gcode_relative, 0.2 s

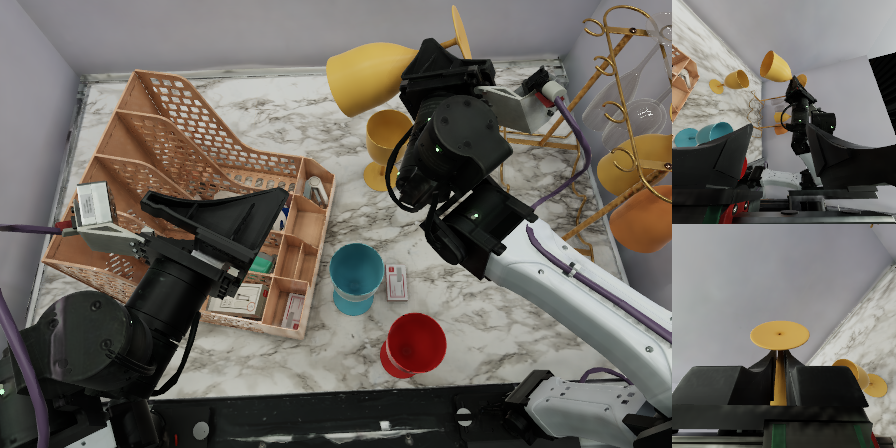R 411 -148 400, 93 -37 7, -14 -51 -85, 10. L 205 61 399, 91 -42 -7, -7 -31 95, 87. Camera 17 -9 797, 40 -1 -92, -5 -100 -1

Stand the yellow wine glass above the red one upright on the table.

T1 G91 G1 X-12.2 Y22.7 Z9.6 A6.4 B-0.9 C4.2 S0.0
T2 G91 G1 X9.9 Y15.6 Z17.0 A-6.9 B0.7 C2.6 S87.4
